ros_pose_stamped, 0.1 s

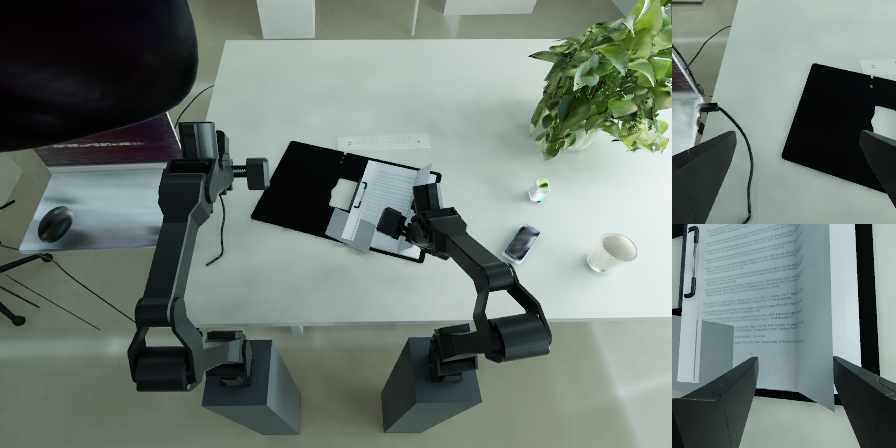R 310 -174 64, 50 13 -85, -29 -91 -31, 50. L 353 230 276, 77 1 -64, 0 -100 -1, 86. Camera -191 2 876, 55 0 -83, -1 -100 -1
right_pose: {position: {x: 0.3099, y: -0.1741, z: 0.0639}, orientation: {x: -0.945, y: 0.183, z: -0.244, w: 0.118}}
right_gripper: {position: 0.0497}
left_pose: {position: {x: 0.3528, y: 0.2298, z: 0.2755}, orientation: {x: -0.905, y: 0.002, z: -0.424, w: 0.006}}
left_gripper: {position: 0.0860}

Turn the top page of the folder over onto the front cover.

right_pose: {position: {x: 0.3068, y: -0.1806, z: 0.0617}, orientation: {x: -0.944, y: 0.186, z: -0.245, w: 0.116}}
right_gripper: {position: 0.0410}
